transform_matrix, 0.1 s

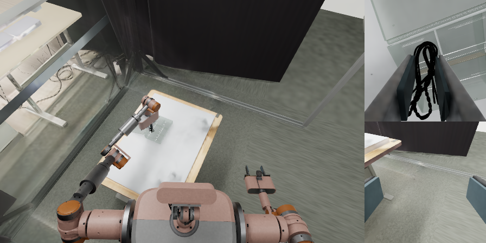R 374 -413 98, 94 0 -34, 1 -100 3, 78. L 633 217 87, 1 1 -100, 72 -69 0, 17. Camera -128 22 1316, 56 -1 -83, 2 -100 2
right matrix: 0.343 0.007 0.939 0.374 0.028 -1.000 -0.003 -0.413 0.939 0.027 -0.343 0.098; gripper: 0.078
left matrix: 0.692 0.722 0.008 0.633 0.722 -0.692 0.011 0.217 0.013 -0.002 -1.000 0.087; gripper: 0.017

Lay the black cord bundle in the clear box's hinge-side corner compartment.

right matrix: 0.343 0.006 0.939 0.374 0.027 -1.000 -0.003 -0.413 0.939 0.026 -0.343 0.098
left matrix: 0.667 0.745 0.007 0.630 0.745 -0.667 0.012 0.215 0.013 -0.002 -1.000 0.066; gripper: 0.000
